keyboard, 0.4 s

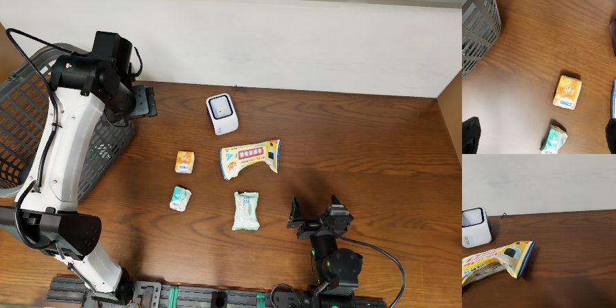R 215 662 227, -4 8 100, 100 8 4, 98. L -229 552 413, -1 92 39, 98 -7 20, 80. Camera 847, 1 88 48, 100 -1 0

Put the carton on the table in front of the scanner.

L> a54 r37 w5 i4 q9 l2 x1
